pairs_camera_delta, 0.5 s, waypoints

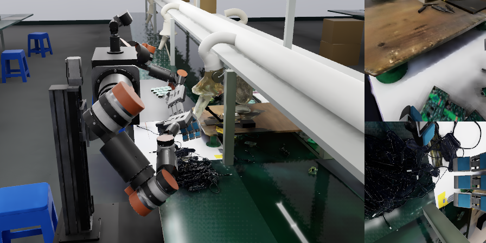R -6 98 1845, 29 89 36, -68 45 -57, 53, tips -100 -59 140, -108 -125 141, -84 -144 139, -57 -160 136. L 8 -24 2362, 62 67 40, 22 34 -91, 137, tips -103 38 147, -153 199 131, -123 215 130, -91 228 130. Camera 838, 0 -94 -34

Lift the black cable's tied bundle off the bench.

R: position x=+0 y=+0 z=+0 rotation rx=+0.0 ry=+0.0 rz=+0.1 grip=+1 thumb thumb_x=+0 thumb_y=+0 thumb_z=+0 index index_x=+0 index_y=+1 index_z=+0 middle middle_x=+0 middle_y=+0 middle_z=+0 ring ring_x=+0 ring_y=+1 ring_z=+0 | L: position x=-8 y=-14 z=-9 rotation rx=-0.1 ry=-0.2 rz=+0.5 grip=-5 thumb thumb_x=+0 thumb_y=+0 thumb_z=+0 index index_x=+2 index_y=-3 index_z=+2 middle middle_x=+3 middle_y=-4 middle_z=+2 ring ring_x=+3 ring_y=-5 ring_z=+2
